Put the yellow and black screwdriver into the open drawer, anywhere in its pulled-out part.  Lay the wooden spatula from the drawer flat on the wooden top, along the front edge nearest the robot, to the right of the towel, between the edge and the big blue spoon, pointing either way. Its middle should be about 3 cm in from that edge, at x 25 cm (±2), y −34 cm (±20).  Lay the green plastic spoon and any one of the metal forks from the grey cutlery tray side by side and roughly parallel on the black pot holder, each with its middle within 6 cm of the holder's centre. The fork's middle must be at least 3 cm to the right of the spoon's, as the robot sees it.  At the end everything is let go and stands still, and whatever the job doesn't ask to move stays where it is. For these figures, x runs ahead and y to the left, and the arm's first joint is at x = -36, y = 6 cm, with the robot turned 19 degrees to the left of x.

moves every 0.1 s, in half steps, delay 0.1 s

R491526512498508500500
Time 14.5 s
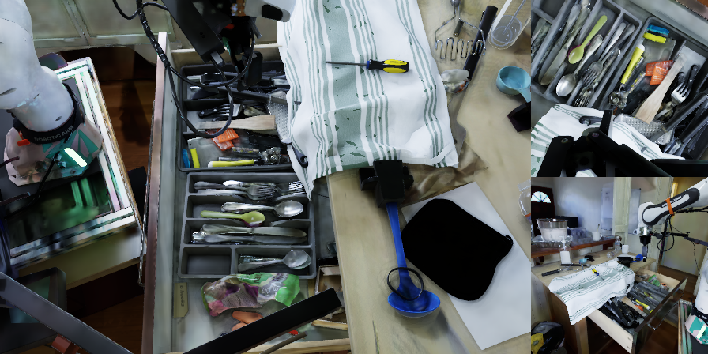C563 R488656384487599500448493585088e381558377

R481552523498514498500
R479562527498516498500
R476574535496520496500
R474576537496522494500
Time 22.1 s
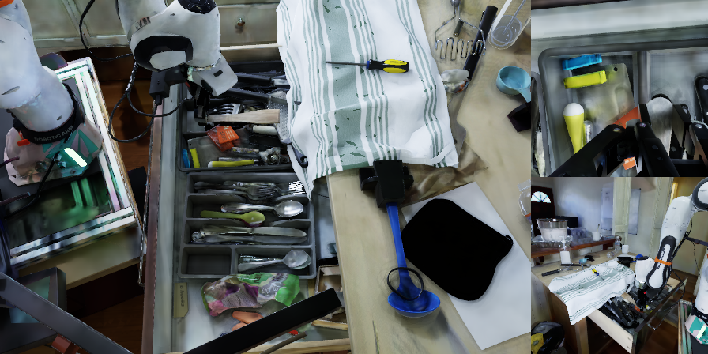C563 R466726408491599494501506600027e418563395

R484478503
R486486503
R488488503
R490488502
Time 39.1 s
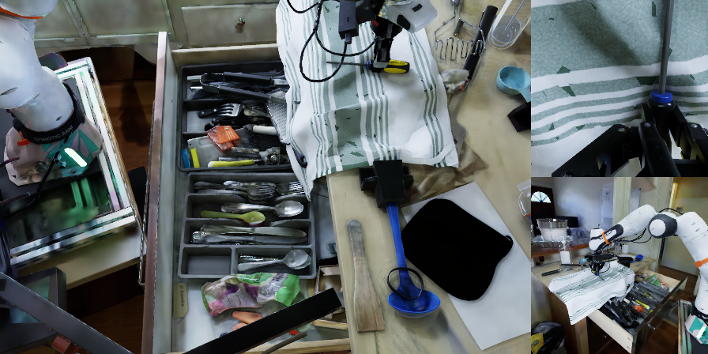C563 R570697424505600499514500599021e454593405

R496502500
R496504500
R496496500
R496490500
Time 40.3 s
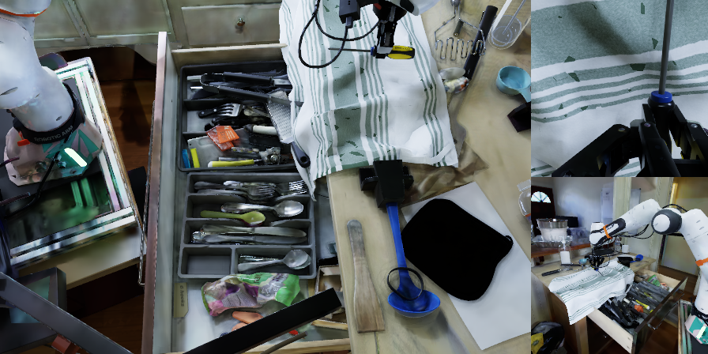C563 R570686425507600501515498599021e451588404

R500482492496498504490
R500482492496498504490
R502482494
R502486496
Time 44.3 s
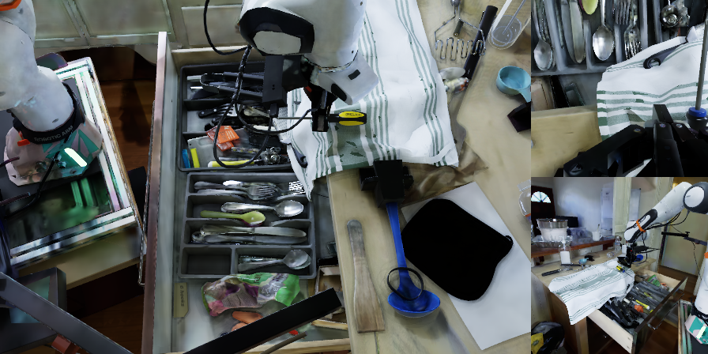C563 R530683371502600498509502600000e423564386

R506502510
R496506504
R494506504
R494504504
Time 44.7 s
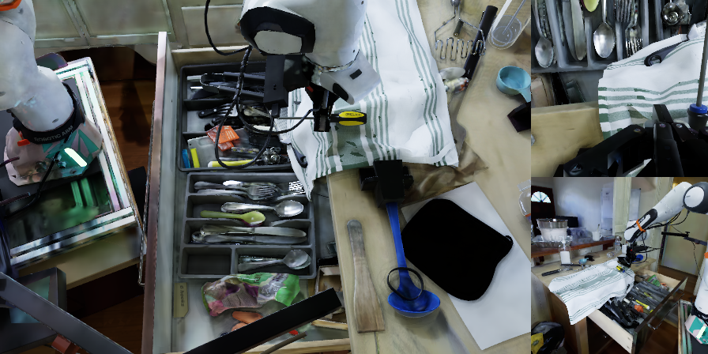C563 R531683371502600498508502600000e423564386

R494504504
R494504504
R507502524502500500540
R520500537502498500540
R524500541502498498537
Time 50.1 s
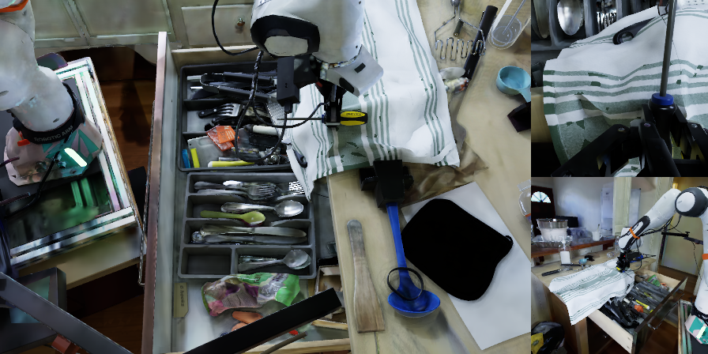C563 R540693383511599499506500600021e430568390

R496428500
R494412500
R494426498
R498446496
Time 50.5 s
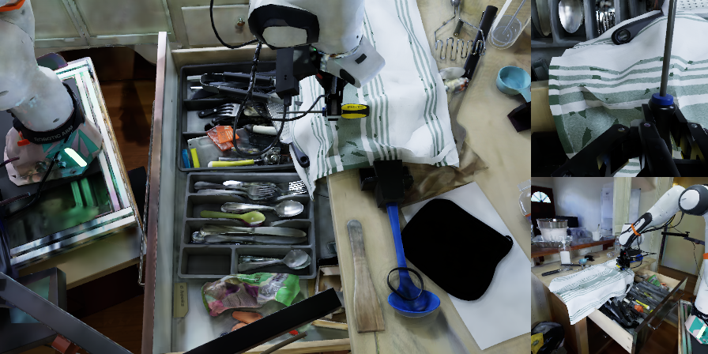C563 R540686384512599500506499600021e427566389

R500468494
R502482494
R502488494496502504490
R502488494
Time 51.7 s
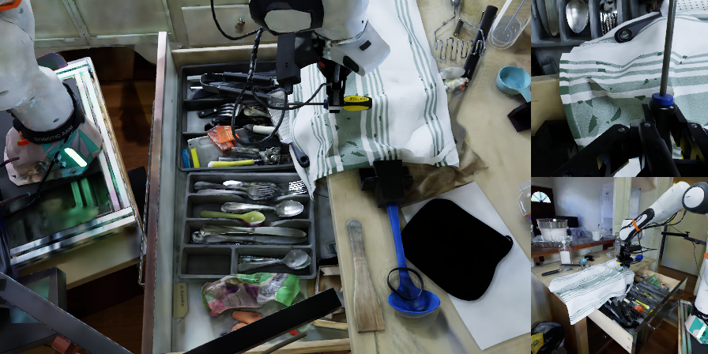C563 R540680383510599499507500600021e424565389

hold
hold
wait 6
R481500479
R462498456
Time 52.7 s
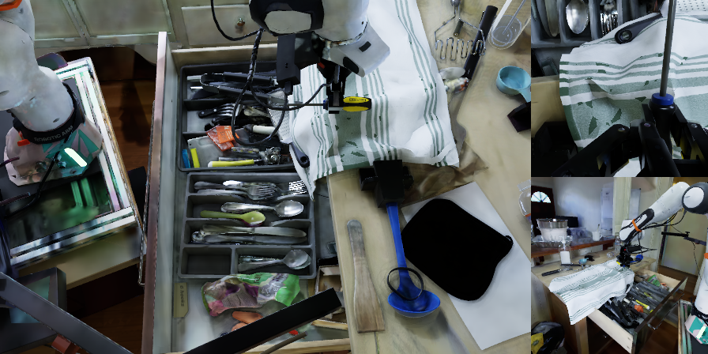C563 R540680383510600499507500600021e424565389

R451498444500498500490
R437496435
R429494431502494500490
R423494430502494500490
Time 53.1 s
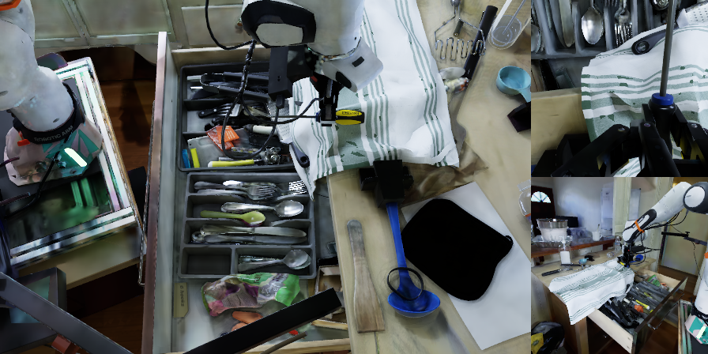C563 R535682375508600498508501600021e423564387

R437492449502494498490
R438496451502494498490
R435500449502494498490
R429504441502492498490
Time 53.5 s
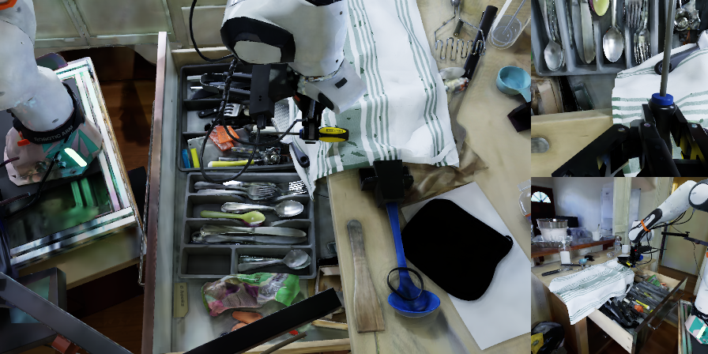C563 R526682366505600499507501600021e418562384

R444502451502494496490
R446510451502494496490
R446520451502494496490
R439530445502494496490
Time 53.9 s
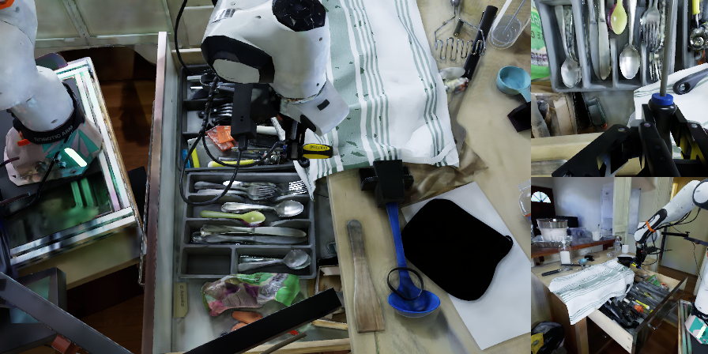C563 R518685357503600499507501600021e414561382

R452524456502494496490
R456534460502494496490
R458544464502494494490
R458556460502494494490
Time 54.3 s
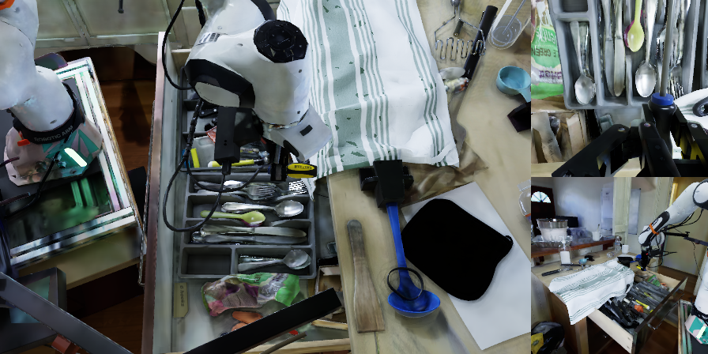C563 R511690350502600499505501600021e414561381

R468548469502496494490
R472558469
R479568471
R476580469
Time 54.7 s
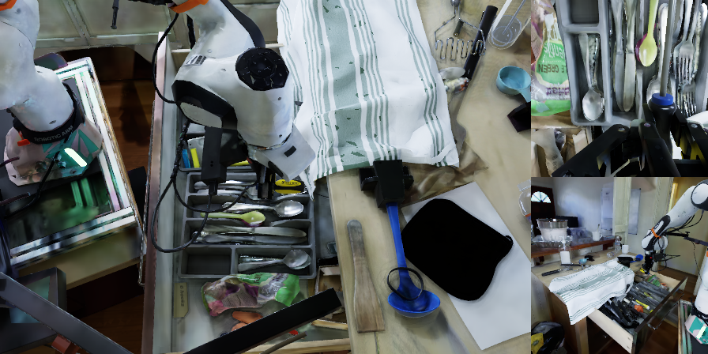C563 R505697345502600499504501600021e416562380

R481566473
R483572471500498496490
R485576473
R483586471
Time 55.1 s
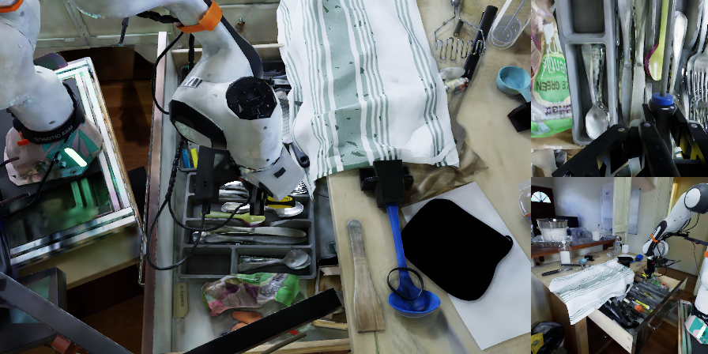C563 R501708341502600500504500600021e422564379

R487570477
R489576481
R493580484
R495586484
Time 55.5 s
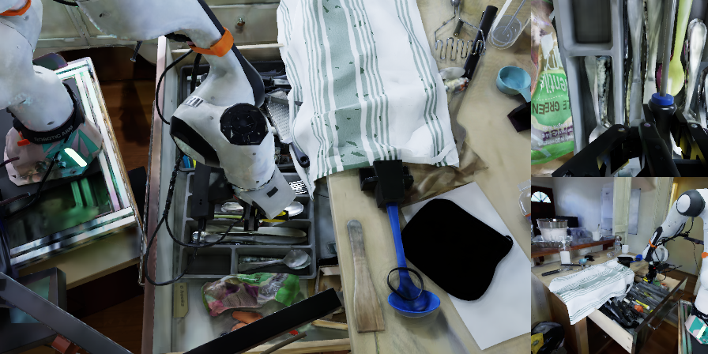C563 R498719338502600500504500600021e430568378

R497572486500498496490
R503568486
R509558488
R514550489
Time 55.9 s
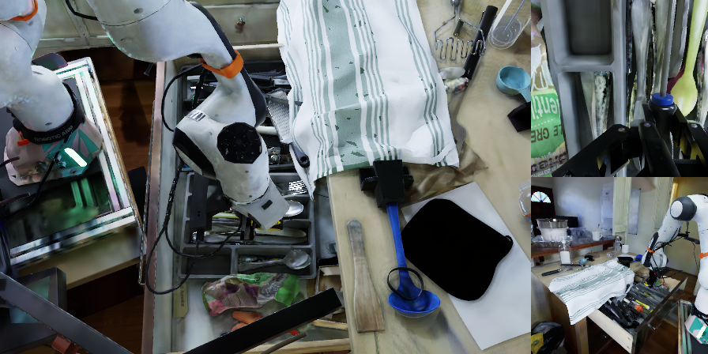C563 R496729337501600500503500600021e437574376

R512544491
R512538491
R512532491
R512526491
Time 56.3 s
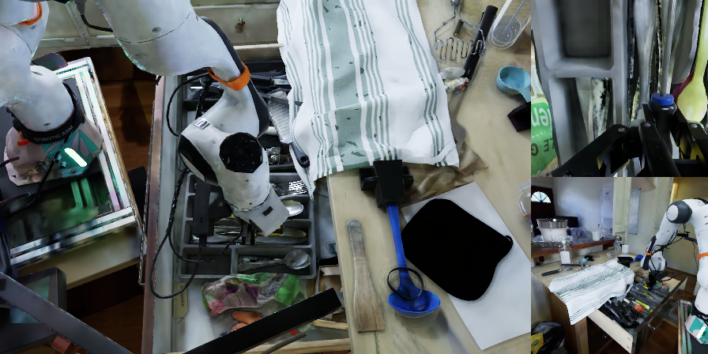C563 R496735337501600500503500600021e442577374

R510524492
R510522492
R508522494
R508518494
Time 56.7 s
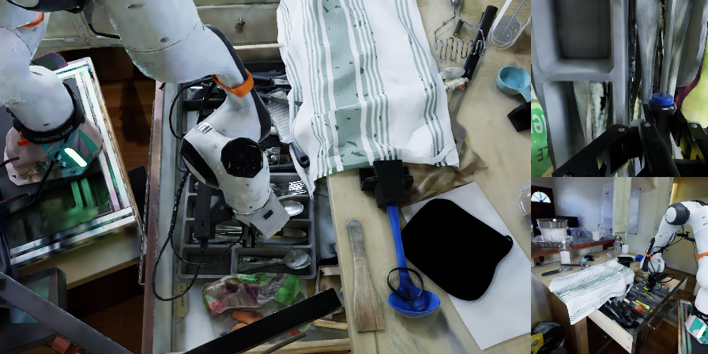C563 R496739337501600500503500600021e444580373

R508512494
R510508494
R508506494500500496514
R508506494500500496510
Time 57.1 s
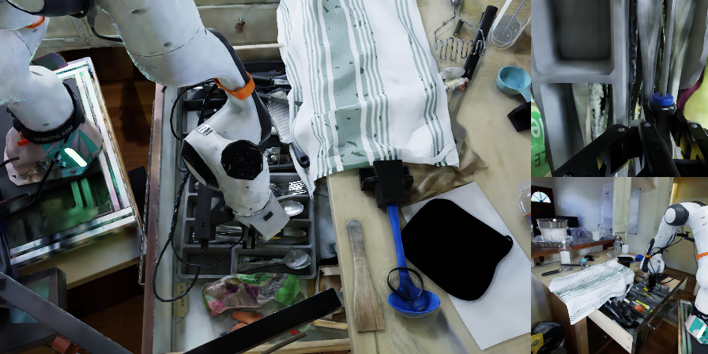C563 R497740337501600500503500600021e445581372

R508506496500500496510
R504504496
hold
hold
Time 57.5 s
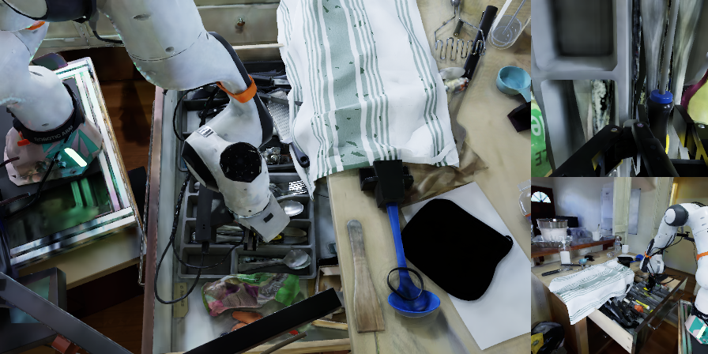C563 R498741336503600500503500600031e445581371

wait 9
R498462502
R498424504
R489414531500502502500
R473414559500506504500
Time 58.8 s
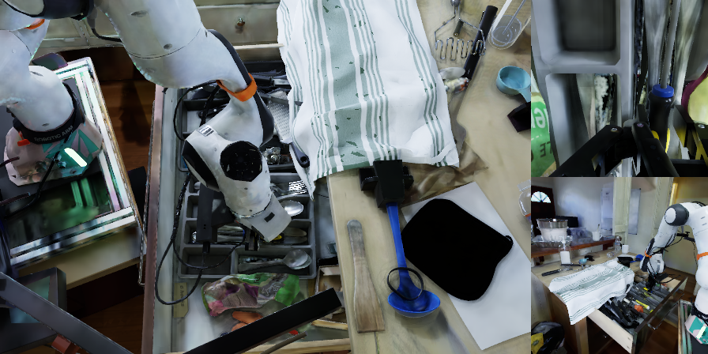C563 R499738335504600499502500600031e444580373

R460428580502510506500
R447454599502510506488
R443474603502512508488
R443486597502512508492
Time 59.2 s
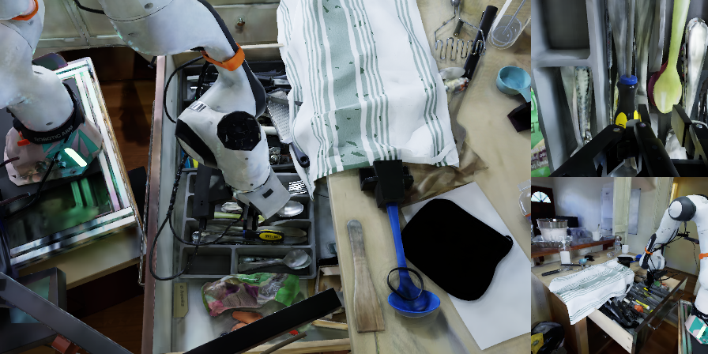C563 R497730345503600499505501600023e438573379

R453488570500510506500
R461492556500508504500
R466494544498508502500
R470496539498508500500
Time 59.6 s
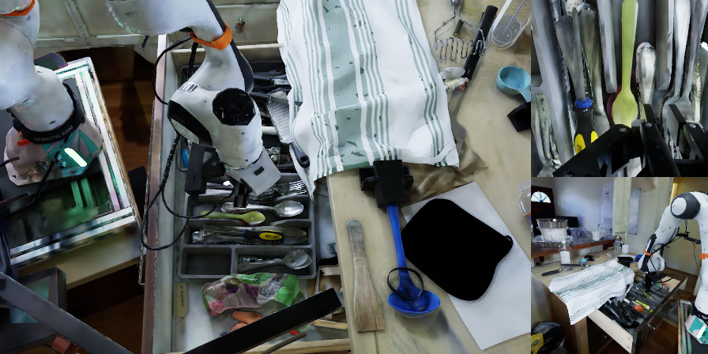C563 R492730357500600501509499600019e435571384

R474496537498506500500
R478496535
R482494533
R483494529
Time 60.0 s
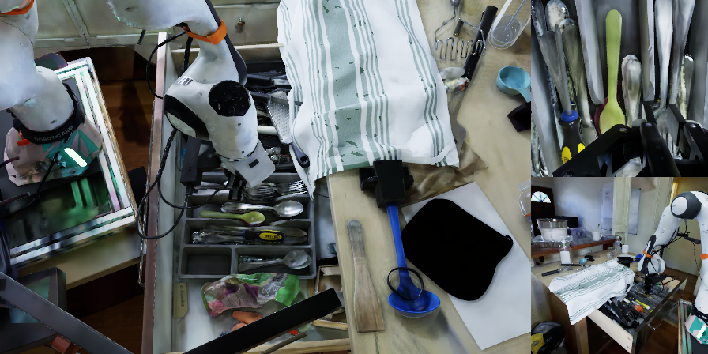C563 R490731361499600500510500599019e435571386

R483494529500506500500
R483494527500506500500
R485494527500506498500
R487492523500506498500
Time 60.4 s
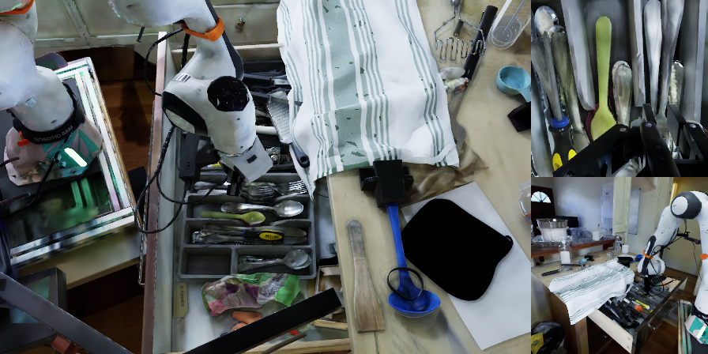C563 R488732364499600500511500599019e435571387

R489490519500506498500
R491490512
R490490510
R490490510
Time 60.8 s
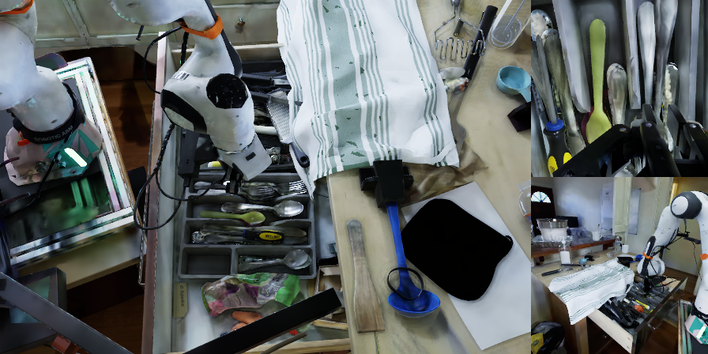C563 R488732365499600500511500599019e434571387

R490490510
R492490510
R494490508
R498494504
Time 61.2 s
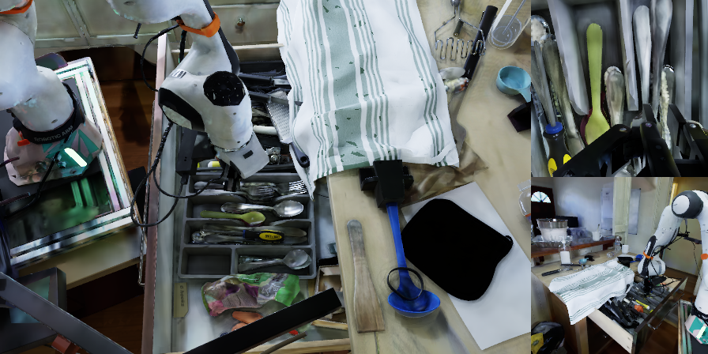C563 R487731366499600500513500599019e433570387

hold
R500500496
R500502494
R500502494
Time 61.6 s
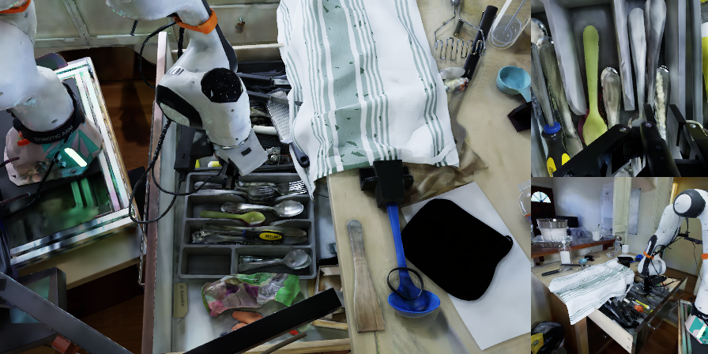C563 R487730367500600500513500599019e432569387

R502502494
R502502496
R502502498
R502504498
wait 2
R502518498
R504534498
R504546498
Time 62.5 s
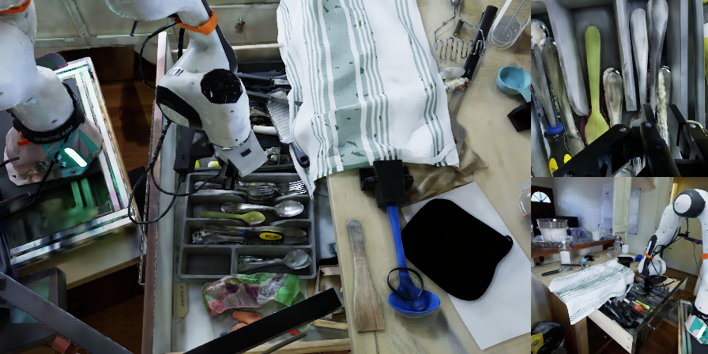C563 R487731366500600500514500599019e433570387

R506554498
R508552498
R510548498
R510538498
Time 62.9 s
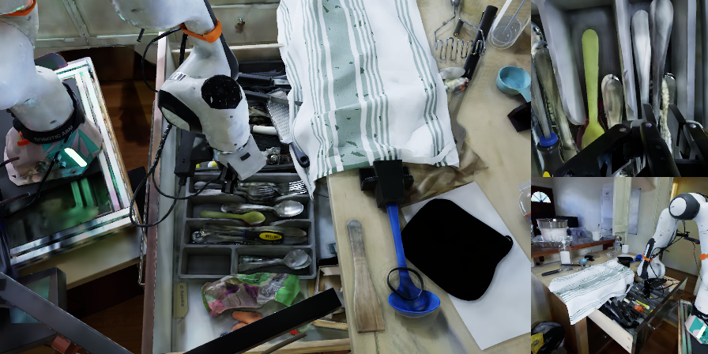C563 R486736366499600499513501599019e437573387

R510532500
R510522500
R510516500
R510512500
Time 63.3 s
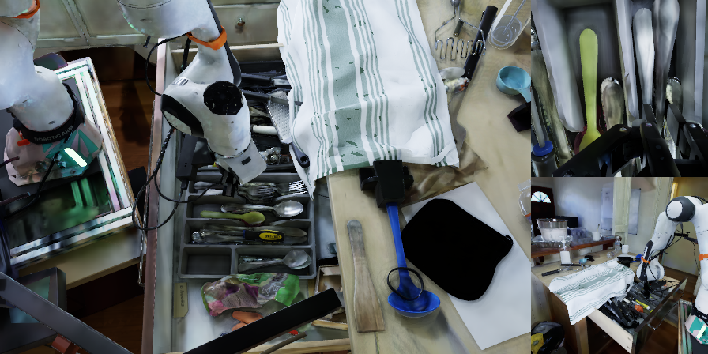C563 R486739366499600499513501599019e441575386

R510512500
R510512500502500498481
R508512502502500498481
R506512502502498500484
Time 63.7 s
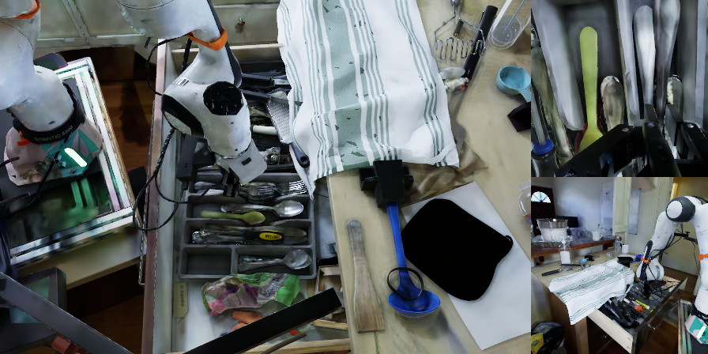C563 R487739366500600499514501599012e441575385

R502512504502498502493
R502512504502498502493
R502512504500500502493
R502512504
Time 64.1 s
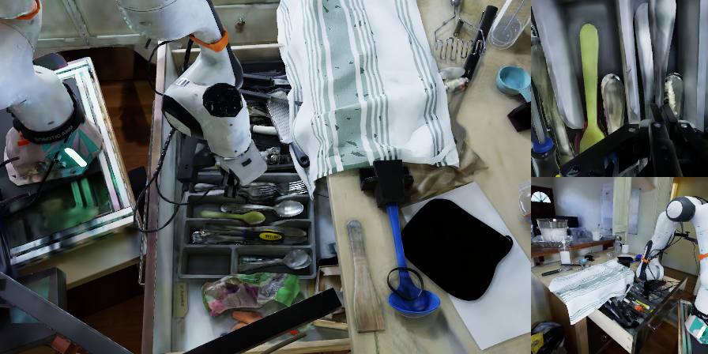C563 R487739366501600500513500599007e441575385

R502512504
R502510504
R502510504
R502504504
R502496504
R502478504
R502460504
R500430504
R498404508
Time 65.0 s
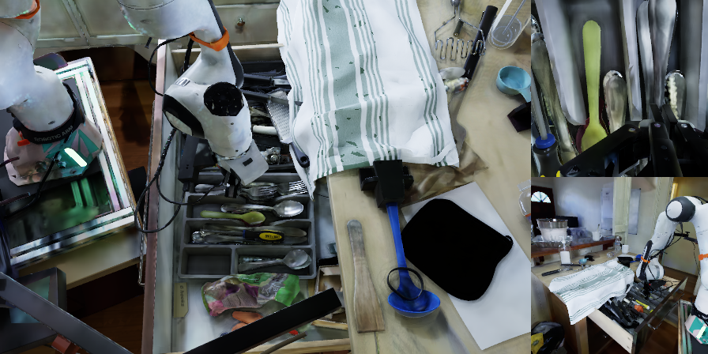C563 R488739365501600498512502599007e440575386

R493412512
R485432517506504502493
R475456519506504502493
R471474515504502504493
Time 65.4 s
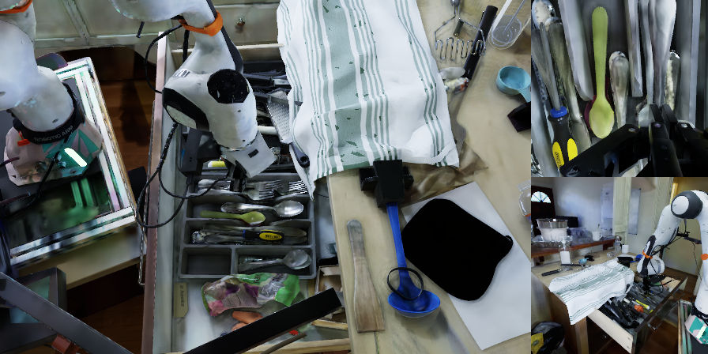C563 R491730364502600498512502599007e434570388

R473482513504502504493
R477484511504502504493
R483482511
R490484508
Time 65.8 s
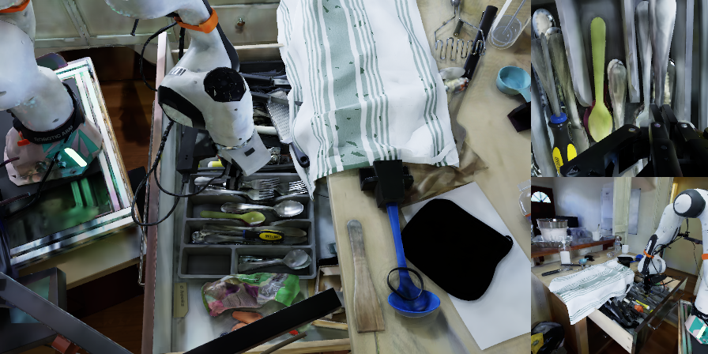C563 R488729365500600499512501599007e431569388

R494488506
R498494502
hold
R502504498
